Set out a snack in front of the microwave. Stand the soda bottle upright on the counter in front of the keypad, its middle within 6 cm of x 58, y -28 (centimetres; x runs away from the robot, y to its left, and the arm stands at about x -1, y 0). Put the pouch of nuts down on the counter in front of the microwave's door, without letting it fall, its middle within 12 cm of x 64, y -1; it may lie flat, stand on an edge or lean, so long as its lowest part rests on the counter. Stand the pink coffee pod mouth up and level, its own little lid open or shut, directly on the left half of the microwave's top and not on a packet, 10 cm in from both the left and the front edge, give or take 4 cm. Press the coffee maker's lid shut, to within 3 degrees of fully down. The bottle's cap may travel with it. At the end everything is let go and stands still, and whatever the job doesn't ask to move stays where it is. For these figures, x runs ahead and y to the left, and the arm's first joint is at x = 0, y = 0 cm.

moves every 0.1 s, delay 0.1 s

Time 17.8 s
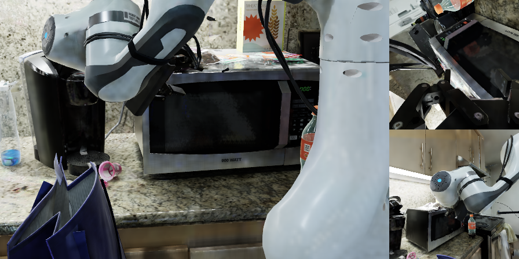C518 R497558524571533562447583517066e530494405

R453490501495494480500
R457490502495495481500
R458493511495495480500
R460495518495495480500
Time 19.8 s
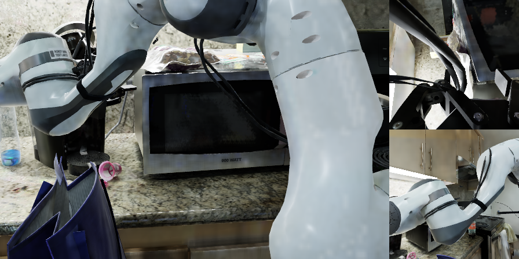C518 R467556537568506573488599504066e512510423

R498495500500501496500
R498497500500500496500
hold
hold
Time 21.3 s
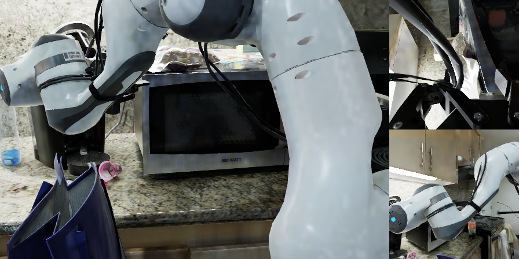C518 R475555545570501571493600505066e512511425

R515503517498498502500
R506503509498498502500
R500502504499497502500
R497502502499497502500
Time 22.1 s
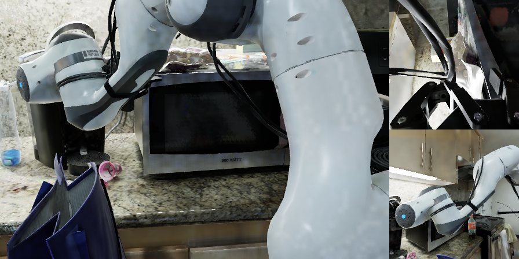C518 R479556551570503572492600504047e515511427

R502500500499499501460
R503500499499500500468
R502501498500500500478
R502502497499500500483
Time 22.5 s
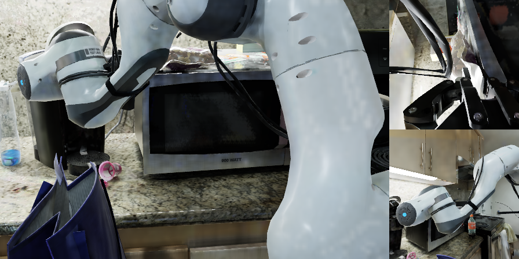C518 R479555551569503572491600504016e515510426

R501503497499500500484
R501504498499500500484
R500504498
R500504499
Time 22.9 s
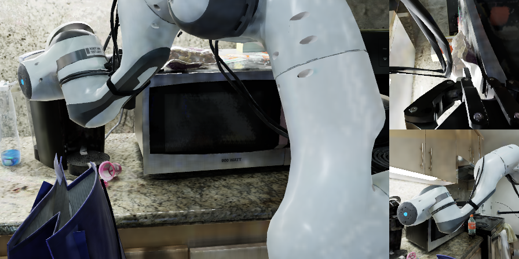C518 R480555551569503572491600504015e515510426

R500504499
R500504499
R500486497
R500469496
R501452494
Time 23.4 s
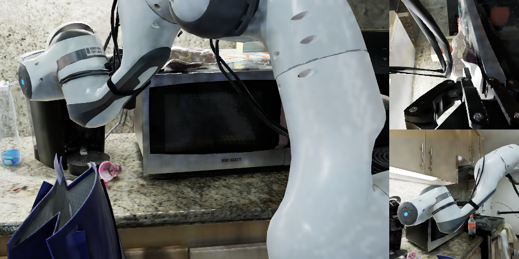C518 R480554551569503573492600504014e516509425

R501439493
R501451494500501501487
R501466496501501501489
R501478499502501500490
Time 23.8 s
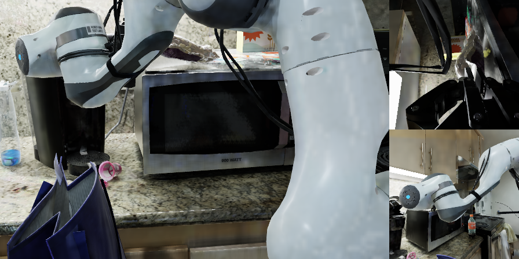C518 R480543549568505573491600502009e518506422

R501484502502501500490
R502485502503501500491
R502484502503501500491
R501484502503501500491
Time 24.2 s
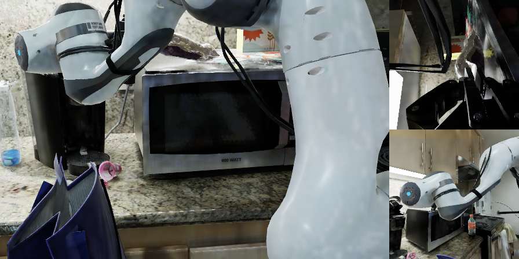C518 R480542548568505573491600501009e519505421

R501485502
R500488501
R500493501
R500497501
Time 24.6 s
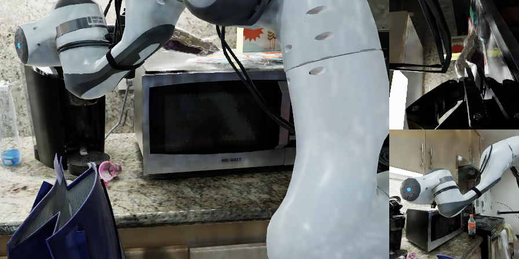C518 R480539549568505573490599503009e519505421

hold
hold
hold
R498501499
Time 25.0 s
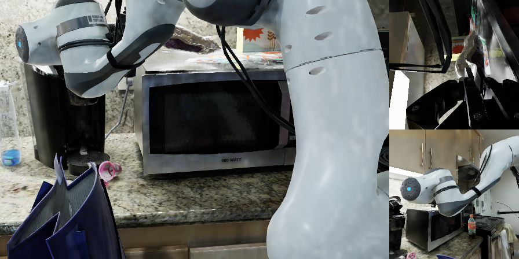C518 R481538549569504573490599503009e519505421

R498502500
R499502501
hold
hold
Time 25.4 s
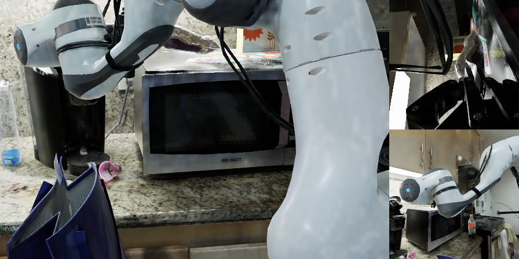C518 R480538549569503573491600503009e518505421

hold
hold
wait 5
R506501485500504502491
R512500471501508503491
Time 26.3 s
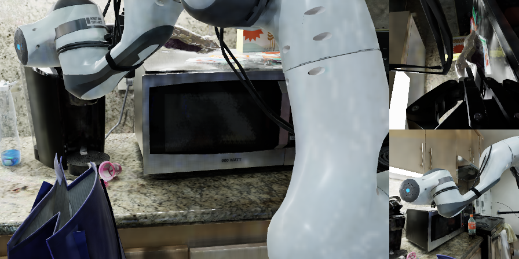C518 R480538549569503572492600504009e518505421

R517501458501511505491
R515503460501509506491
R517503455501509507491
R521502451501510507491
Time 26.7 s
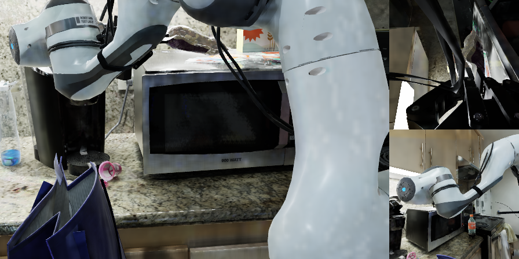C518 R483538541575503565490599506009e518505419

R525502446501511507491
R521502453500509506491
R522506453500509507491
R524510451500509508491
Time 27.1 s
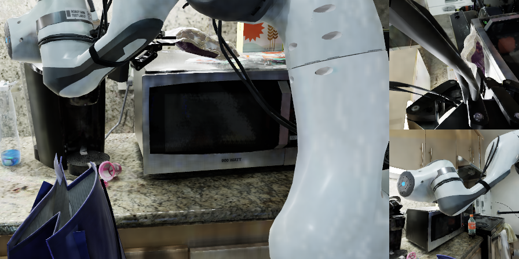C518 R488537530582507557486599508009e519502416

R525513452501510508491
R526522456500509511491
R527532461499508513491
R523530470499506512491
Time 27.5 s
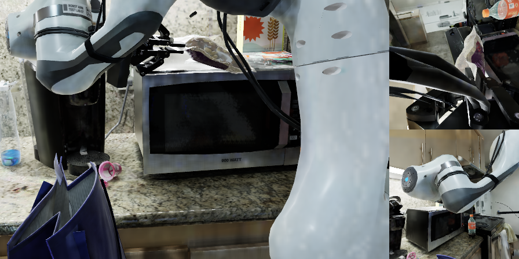C518 R494541520586514549479597510009e521500413

R523536480499503513491
R521542490498501514491
R521550494498500516491
R518539494498500513491
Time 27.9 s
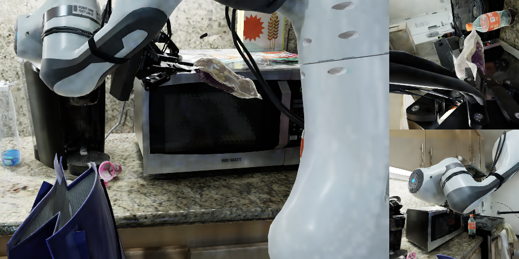C518 R498551517586524544469595509009e523498411

R517540495498500514491
R516542495498500515491
R516547496498500517491
R516540494499500514491
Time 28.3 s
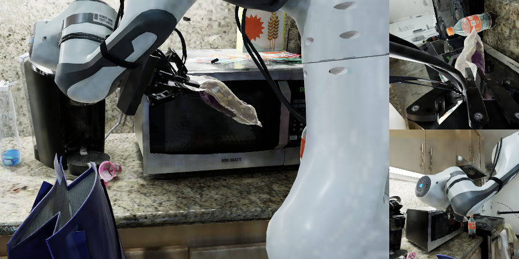C518 R501563519583535544459591507009e525498412

R515541495499500514491
R513543494499500513491
R512548495498501514491
R511539493499501512491
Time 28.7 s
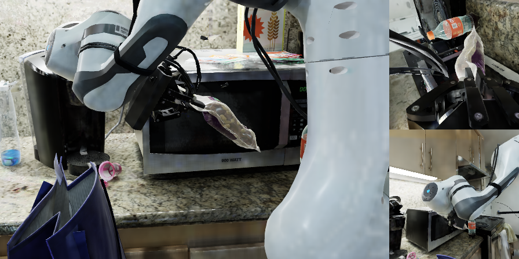C518 R504575521579544544450586504009e527498412

R508541495499501509491
R504544497500501507491
R501551499500502506491
R501542498500502505491
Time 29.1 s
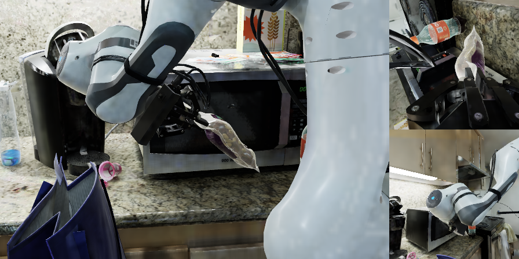C518 R505585522576549543445583503009e527498414

R502540498500501504491
R502537498501501503491
R502531498501501503491
R503527497502500503491
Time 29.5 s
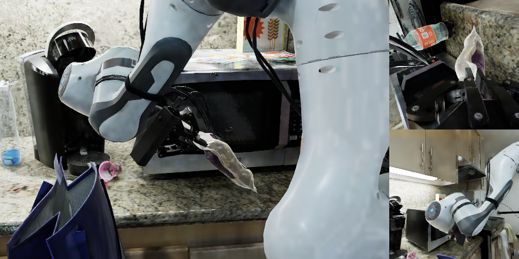C518 R505597522576550542444582503009e525501419

R497525495501500507491
R491524493500500512491
R487525490499501516514
R484528487498502519509
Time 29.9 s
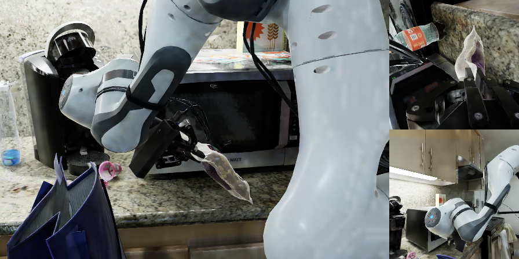C518 R503603523574553542441581502009e524503421

R481535483497502522525
R483535480496502521516
R486534478495503520530
R489531477495503519521
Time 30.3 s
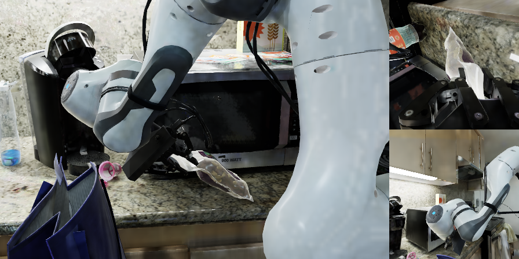C518 R497610523564564542430571500033e525503422

R491526478496503517513
R495519479497503514500
R496516479497503512516
R496514479497503512516
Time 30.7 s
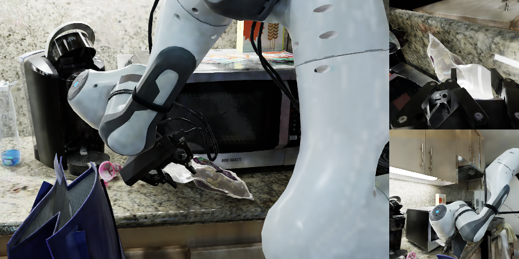C518 R495616521557572540423563498051e526503422

R496514479497503512513
R496514479497504512500
R497514479498504511500
R496514480498504511500
